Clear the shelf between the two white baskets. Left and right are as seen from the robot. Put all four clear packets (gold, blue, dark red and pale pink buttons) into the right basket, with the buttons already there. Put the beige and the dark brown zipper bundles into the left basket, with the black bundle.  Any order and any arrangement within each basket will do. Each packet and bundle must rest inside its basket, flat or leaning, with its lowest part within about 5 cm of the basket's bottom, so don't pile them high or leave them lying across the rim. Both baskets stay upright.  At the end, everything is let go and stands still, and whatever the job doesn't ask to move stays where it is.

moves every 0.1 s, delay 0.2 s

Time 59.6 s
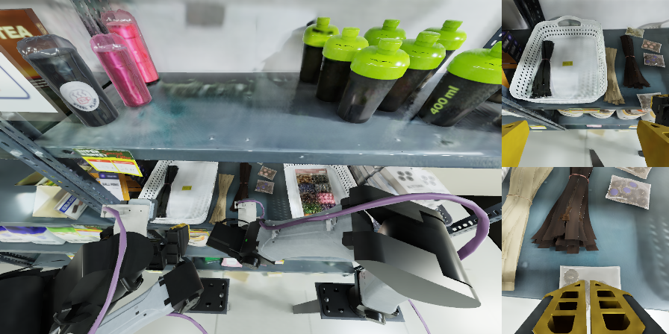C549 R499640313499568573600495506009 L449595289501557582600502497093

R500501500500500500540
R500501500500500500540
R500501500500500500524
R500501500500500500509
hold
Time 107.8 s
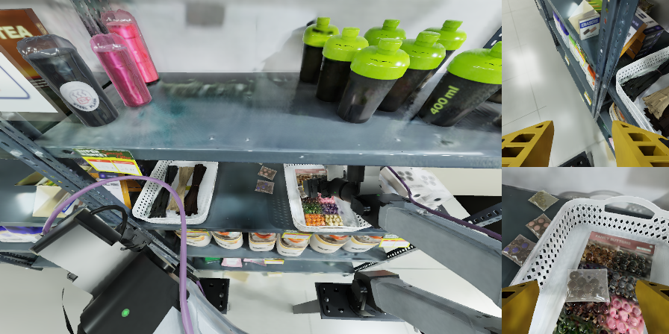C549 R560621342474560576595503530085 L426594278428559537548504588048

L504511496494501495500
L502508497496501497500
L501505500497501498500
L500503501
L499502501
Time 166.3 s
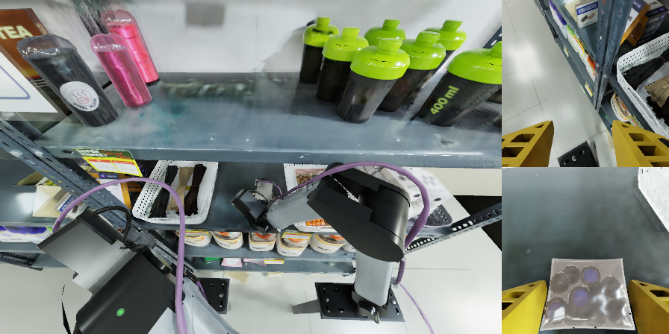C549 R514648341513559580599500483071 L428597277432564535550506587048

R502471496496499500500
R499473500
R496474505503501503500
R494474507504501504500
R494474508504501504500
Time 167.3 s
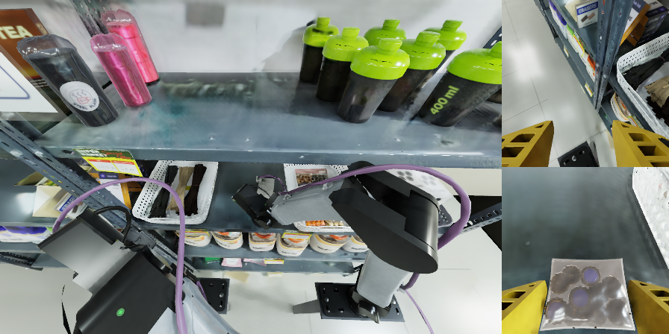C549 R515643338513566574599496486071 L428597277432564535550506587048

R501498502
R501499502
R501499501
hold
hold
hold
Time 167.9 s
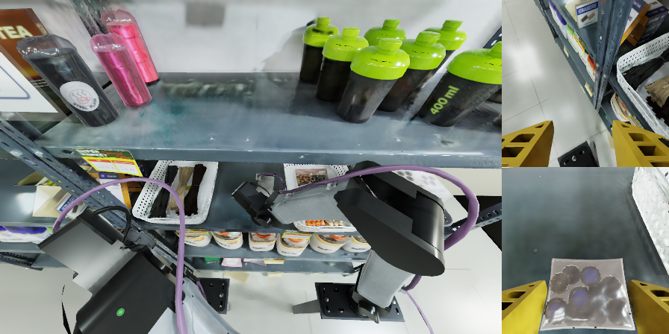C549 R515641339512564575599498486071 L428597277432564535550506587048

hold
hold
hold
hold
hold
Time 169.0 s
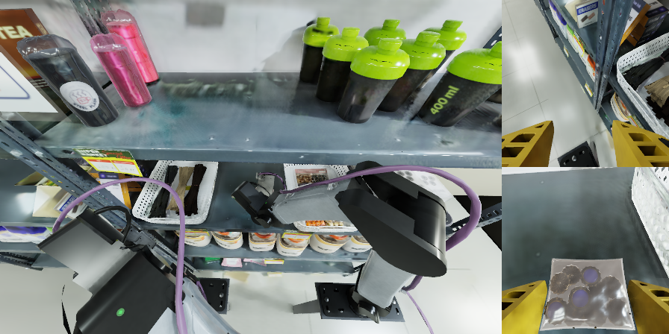C549 R514638340511563577599500486071 L428597277432564535550506587048

R538471493494487499500
R545494489491488497500
R545513485489488495500
R542518484489487497500
R539514485491487499500
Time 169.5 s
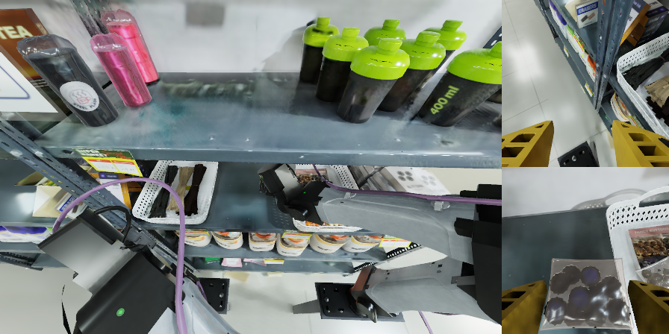C549 R528618341501559581599508493071 L428597277432564535550506587048

R537509486493487501500
R535510484494486502500
R536515482494485503500
R528534478491482502500
R518549477489479501500
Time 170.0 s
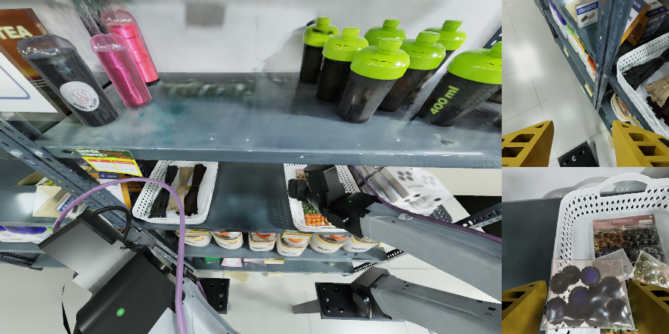C549 R551622336498564577600508496071 L428597277432564535550506587048

R500549482491478502500
R490537491495479503500
R483519501500482505500
R483509506503485505500
R484503506503489505500
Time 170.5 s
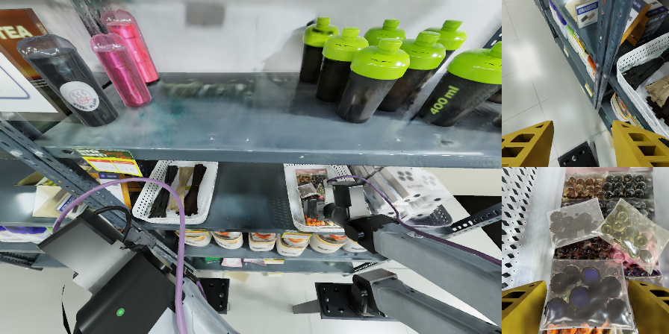C549 R563640327492575566600507505071 L428597277432564535550506587048

R486502503501491504500
R488502501500493504500
R489502500500493504500
R490502500499494504500
R490502500499494503500
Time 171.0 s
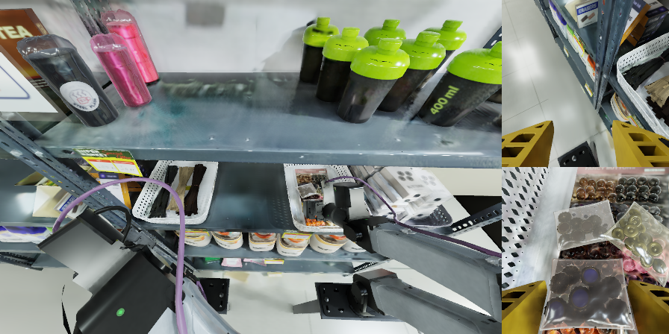C549 R561641328486572568599508512071 L428597277432564535550506587048

R491502499499495503500
R493502499499496502500
R495502499499498502500
R497502499
hold
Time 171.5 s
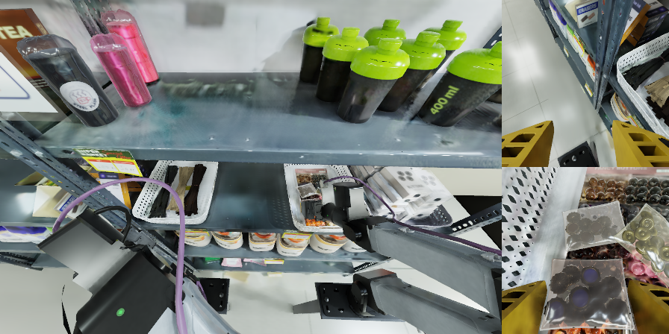C549 R559641329481572567598510516071 L428597277432564535550506587048

hold
hold
hold
R501500500500501500514
R502500500500501500514
R502500500500501500508
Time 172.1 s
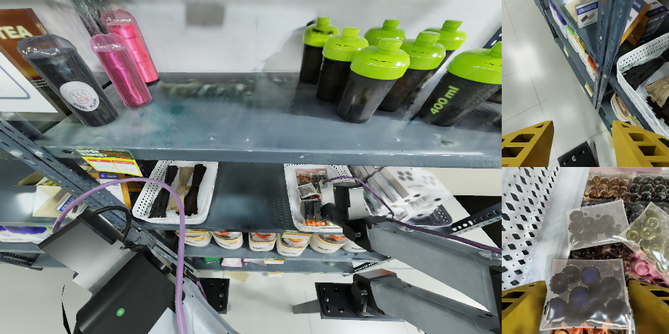C549 R559641328480572566598511517073 L428597277432564535550506587048

hold
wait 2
R500492499
R500483500502500500500
R501472499503500500500
R501463500504501501500
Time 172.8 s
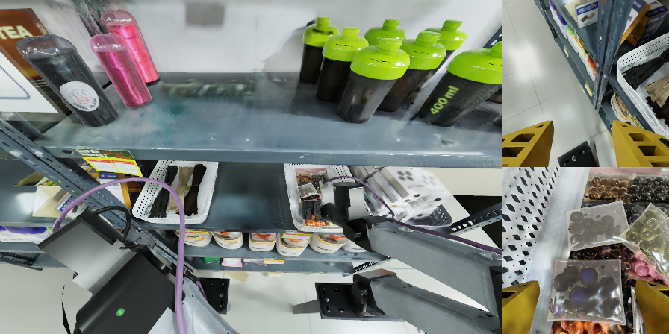C549 R559641328480572567598511517084 L428597277432564535550506587048

R501452497506501501500
R502446491507501501500
R504450486506501501500
R504458484504501501500
R504476488
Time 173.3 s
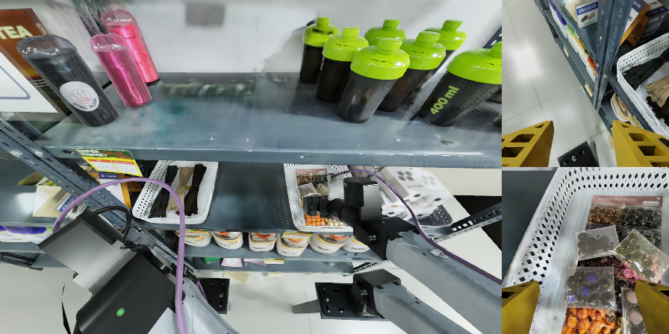C549 R559626327479565573598511518084 L428597277432564535550506587048

R502488492
R501493496
R501491500
R501488502
R500486503
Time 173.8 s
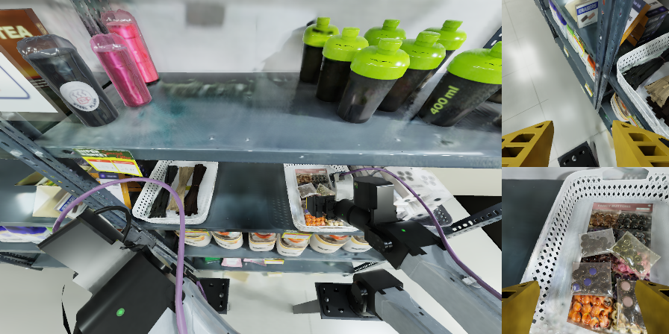C549 R560621323479565573598511518084 L428597277432564535550506587048

R500487503
R500491502
R501496501
hold
hold
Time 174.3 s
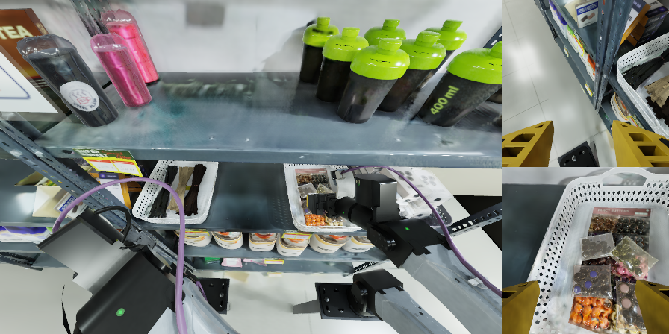C549 R559618323479564574598512518084 L428597277432564535550506587048

hold
hold
hold
hold
hold
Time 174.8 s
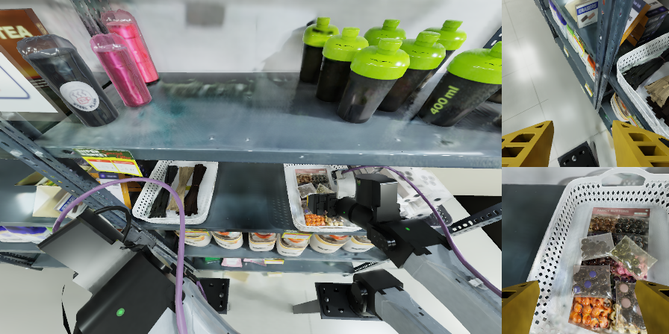C549 R560618323479564574598512517084 L428597277432564535550506587048

hold
hold
hold
hold
hold
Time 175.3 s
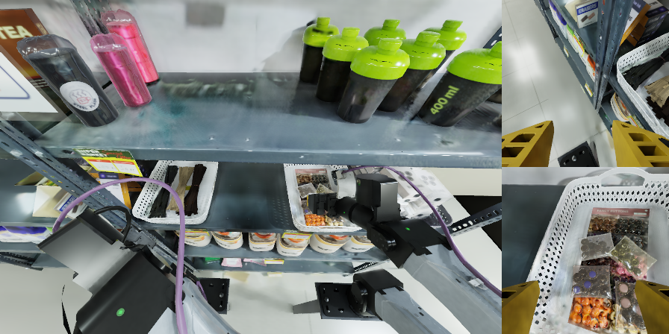C549 R560618323479564574598512517084 L428597277432564535550506587048

hold
hold
hold
hold
hold
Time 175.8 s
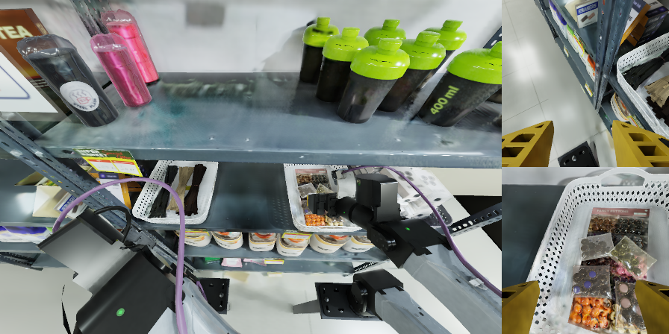C549 R560618323479564574598512517084 L428597277432564535550506587048

done
